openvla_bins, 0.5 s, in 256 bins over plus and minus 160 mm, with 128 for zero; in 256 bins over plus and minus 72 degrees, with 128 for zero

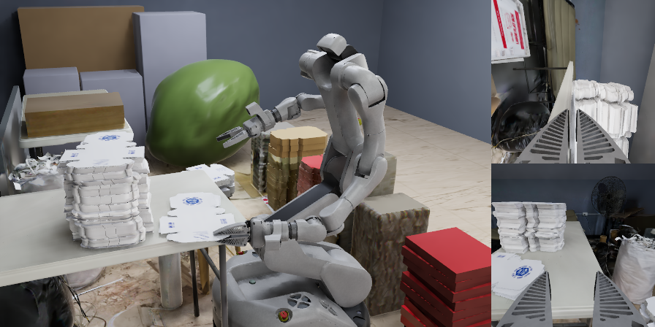R -96 -93 2136, -88 45 -17, -33 -32 89, 83. L -95 244 1689, -99 5 -12, -1 -94 -34, 13. Camera 814, 0 -94 -34

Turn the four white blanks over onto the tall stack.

128 128 128 128 128 128 149 128 128 128 128 128 128 0
